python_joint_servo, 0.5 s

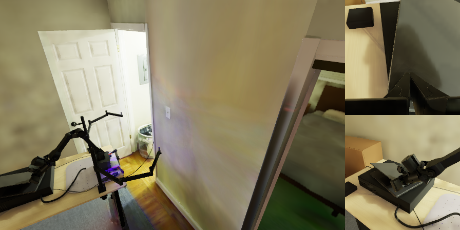R joints 22 111 70 2 21 18, 501 137 105, 81 -7 -59, -9 -100 -1, 0. Camera -85 1446 1167, -37 -80 -47, -91 42 0
arm.servo_j([0.388, 1.939, 1.223, 0.034, 0.374, 0.307])
arm.gripper.move(0.000)

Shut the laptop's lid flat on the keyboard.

arm.servo_j([0.405, 2.002, 1.160, 0.191, 0.373, 0.287])
